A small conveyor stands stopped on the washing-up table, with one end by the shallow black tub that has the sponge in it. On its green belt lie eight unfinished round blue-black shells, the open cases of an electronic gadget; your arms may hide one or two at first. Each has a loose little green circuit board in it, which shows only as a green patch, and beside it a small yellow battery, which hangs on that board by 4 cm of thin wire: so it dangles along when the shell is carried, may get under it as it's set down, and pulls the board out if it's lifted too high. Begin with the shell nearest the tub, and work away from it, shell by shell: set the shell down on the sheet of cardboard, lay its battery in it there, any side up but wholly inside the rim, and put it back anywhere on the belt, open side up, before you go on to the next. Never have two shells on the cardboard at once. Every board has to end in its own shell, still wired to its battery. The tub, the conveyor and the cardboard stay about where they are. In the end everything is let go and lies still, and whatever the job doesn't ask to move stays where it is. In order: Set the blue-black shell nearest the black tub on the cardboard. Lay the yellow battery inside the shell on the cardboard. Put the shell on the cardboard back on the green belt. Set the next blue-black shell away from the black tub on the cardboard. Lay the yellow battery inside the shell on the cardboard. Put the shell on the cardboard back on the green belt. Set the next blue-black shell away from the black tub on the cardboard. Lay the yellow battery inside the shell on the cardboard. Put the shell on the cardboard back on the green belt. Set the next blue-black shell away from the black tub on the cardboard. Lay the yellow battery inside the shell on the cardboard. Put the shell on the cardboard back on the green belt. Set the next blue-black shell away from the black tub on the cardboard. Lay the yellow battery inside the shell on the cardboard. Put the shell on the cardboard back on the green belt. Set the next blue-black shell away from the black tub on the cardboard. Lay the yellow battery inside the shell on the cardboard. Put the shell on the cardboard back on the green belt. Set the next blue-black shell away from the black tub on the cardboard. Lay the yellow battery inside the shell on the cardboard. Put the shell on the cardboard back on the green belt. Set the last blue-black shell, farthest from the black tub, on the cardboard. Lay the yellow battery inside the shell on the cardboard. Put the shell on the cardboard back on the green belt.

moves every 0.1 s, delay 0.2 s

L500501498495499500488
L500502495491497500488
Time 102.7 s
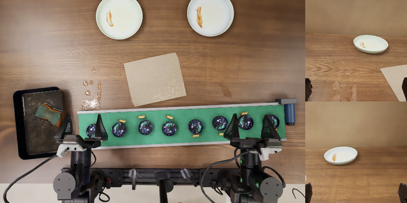C589 R571642244502506600600501498094 L443646242500511599600494501095

L501499489480493500494
L499488485475488500500
L495486480469482498500
L490490477466477497500
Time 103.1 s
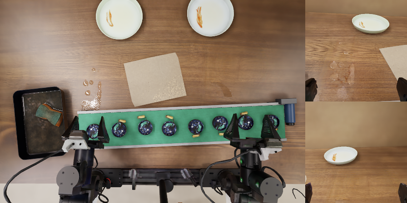C589 R571642244502506600600501498094 L446654239501535594600494502084

L489494478466473494500
L492497483467472490500
L497503489467472486500
L503508493467474483500
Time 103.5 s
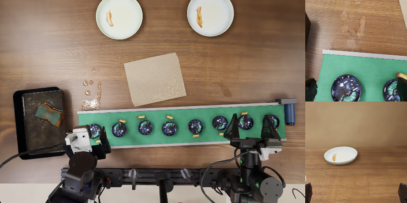C589 R571642244502506600600501498094 L445658228486577562598502519084

L506511498468476480500
L509511501471479478500
L510507505480485480500
L510501507488490484500
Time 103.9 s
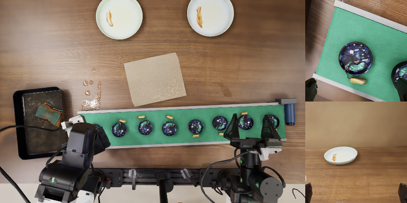C589 R571642244502506600600501498094 L443664223485597517590506544084

L508496507496494490500
L505494508500497494500
L503493508502498496500
L501493508502498498500
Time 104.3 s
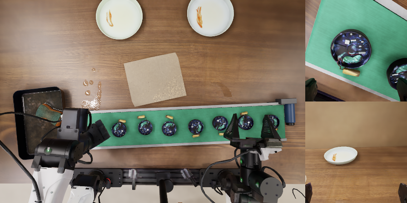C589 R571642244502506600600501498094 L445667223497600498585503553084

L501493508502499498500
L500493508503499499500
L500495506
L500497503
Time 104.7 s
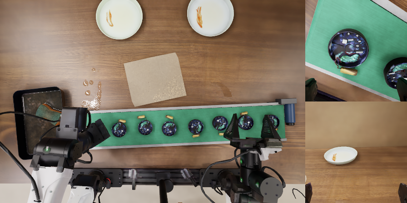C589 R571642244502506600600501498094 L445667224499600498584502554084

L500498502
L500498501
hold
hold
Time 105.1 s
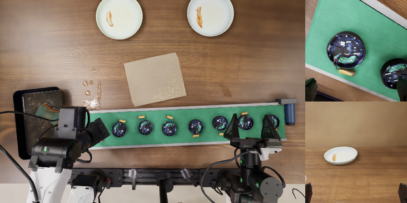C589 R571642244502506600600501498094 L445666224500600500584501554084

L497504501500504500500
L494508501500509500500
L489521500499509500500
L486534498499508500500
L489542490495506500500
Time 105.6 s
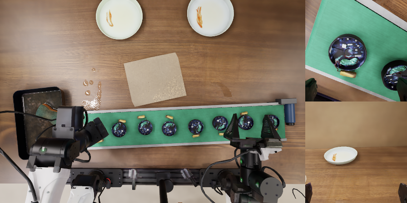C589 R571642244502506600600501498094 L444666226500600502585499553084

L495540486494506500500
L500530488495501500500
L501523488495495500500
L501516489495495500500
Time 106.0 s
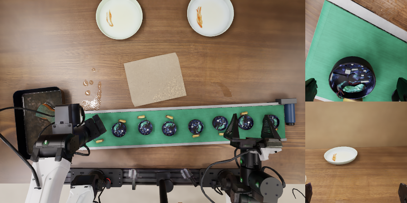C589 R571642244502506600600501498094 L440676227500600503586499551084

L501512489496496500500
L501510489496498500500
L501510489496499500500
L501510490496500500500
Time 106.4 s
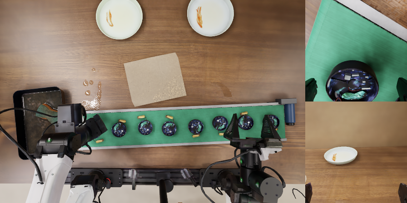C589 R571642244502506600600501498094 L440678227500600502584499554084

L501510490496500500500
L501507492
L501504495
L501502498
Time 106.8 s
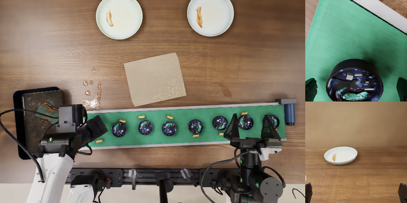C589 R571642244502506600600501498094 L441680225500600500584500554084

hold
hold
hold
hold
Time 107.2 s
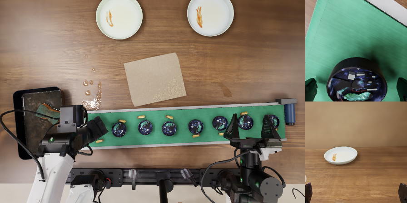C589 R571642244502506600600501498094 L441680225500600499584501555084

L500500500500500500464
L500500500500500500464
L500500500500500500482
L500500500500500500492
L500500500501500500492
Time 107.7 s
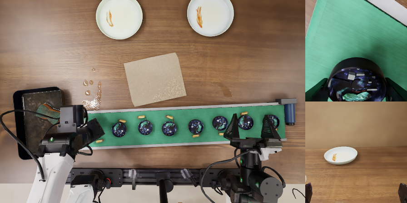C589 R571642244502506600600501498094 L441680224500600499584501555056

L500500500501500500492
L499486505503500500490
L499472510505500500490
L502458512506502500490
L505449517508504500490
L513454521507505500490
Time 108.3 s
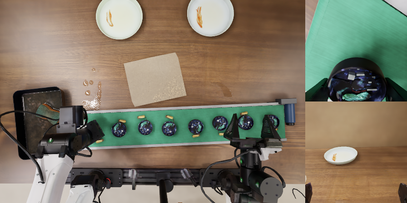C589 R571642244502506600600501498094 L441678223500600497584502555056

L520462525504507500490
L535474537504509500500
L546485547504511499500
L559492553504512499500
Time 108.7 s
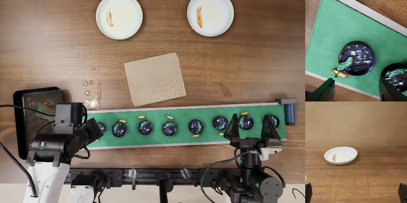C589 R571642244502506600600501498094 L445665229500600500587500548046

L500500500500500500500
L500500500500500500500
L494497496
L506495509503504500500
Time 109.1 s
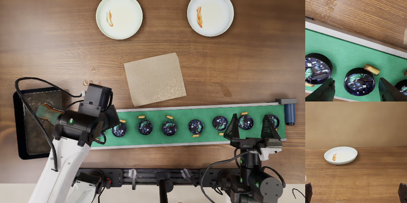C589 R571642244502506600600501498094 L456666237501600499592500540046

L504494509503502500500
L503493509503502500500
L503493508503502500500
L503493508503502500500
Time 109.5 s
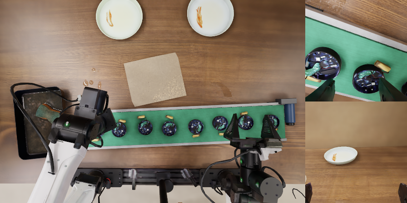C589 R571642244502506600600501498094 L456666235500600498591501540046

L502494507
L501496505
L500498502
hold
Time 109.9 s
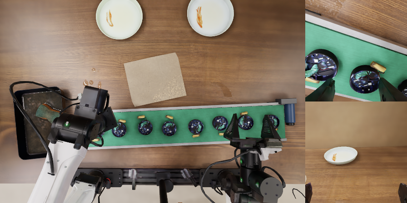C589 R571642244502506600600501498094 L456665237501600500592499540046

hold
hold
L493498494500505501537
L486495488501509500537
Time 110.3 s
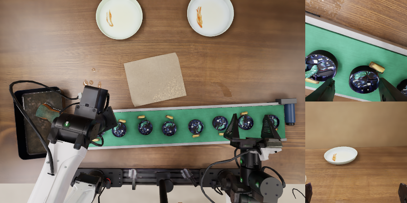C589 R571642244502506600600501498094 L457665237501600500592499539046

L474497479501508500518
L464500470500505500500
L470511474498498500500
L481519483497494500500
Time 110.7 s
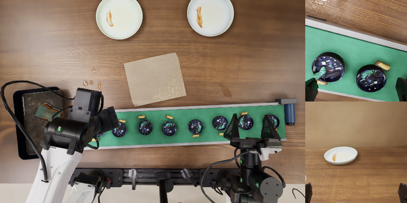C589 R571642244502506600600501498094 L452663236501600503594498533082

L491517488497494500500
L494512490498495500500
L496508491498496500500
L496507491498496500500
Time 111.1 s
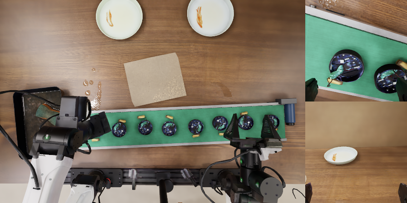C589 R571642244502506600600501498094 L447666232500600502594499535082

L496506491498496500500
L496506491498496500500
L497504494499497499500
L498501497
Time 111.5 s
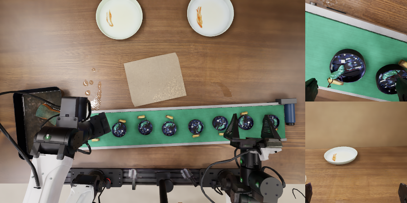C589 R571642244502506600600501498094 L446667231500600501593499536082

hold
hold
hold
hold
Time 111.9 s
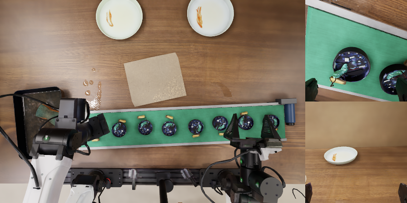C589 R571642244502506600600501498094 L445667230500600500592500538082

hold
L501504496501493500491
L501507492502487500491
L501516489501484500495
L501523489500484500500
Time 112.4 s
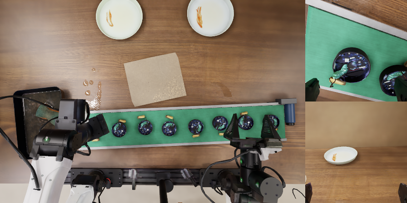C589 R571642244502506600600501498094 L445668229500600501591499541076

L501524491498489500500
L501520492496494500500
L501511497497498500500
L501507497496499500500
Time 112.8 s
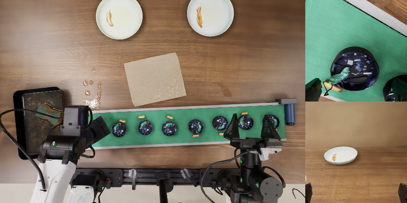C589 R571642244502506600600501498094 L445675226500600503584498554074

L501504498497500500500
L501504498
L501503498
L501503498
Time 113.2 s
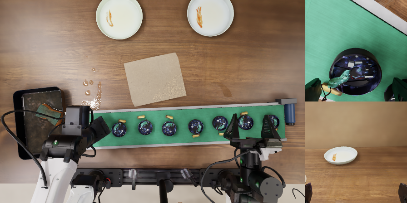C589 R571642244502506600600501498094 L445676226500600502583499555074

L501503499
L501502499
hold
hold
